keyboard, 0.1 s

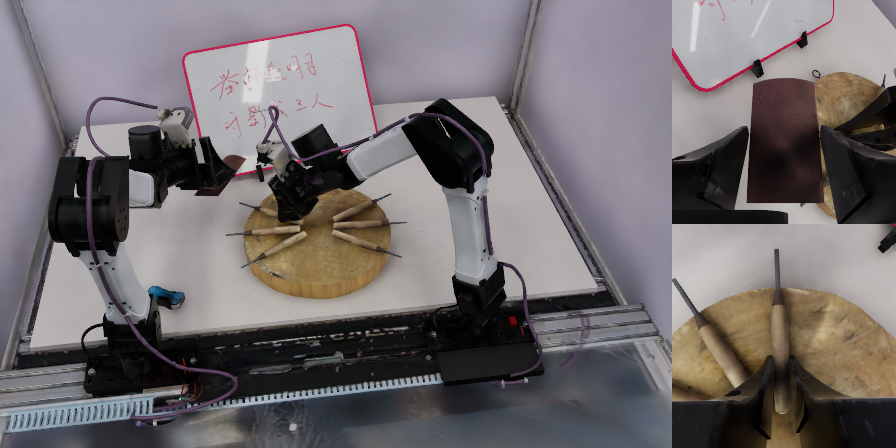R -112 978 1056, -69 65 32, 42 0 91, 15. L -245 893 1091, 54 29 79, 83 -36 -43, 66. Camera 1041, 0 69 72, 100 0 0

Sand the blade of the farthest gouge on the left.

R> r1 w1 x15 L> d2 f8 s2 k1 j1 x20
